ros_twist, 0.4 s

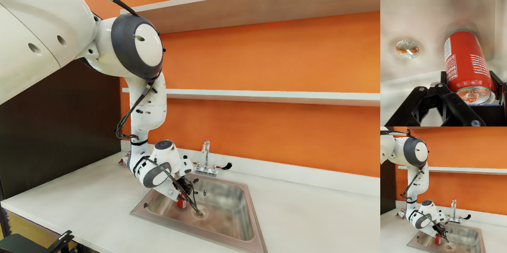R 575 -157 -36, 42 -12 -90, 26 96 -1, 58. Camera 18 -328 420, 95 26 -16, 27 -96 5

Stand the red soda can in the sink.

twist: {linear: {x: -0.001, y: 0.000, z: -0.001}, angular: {x: 0.00, y: 0.01, z: -0.01}}
gripper: {position: 0.017}
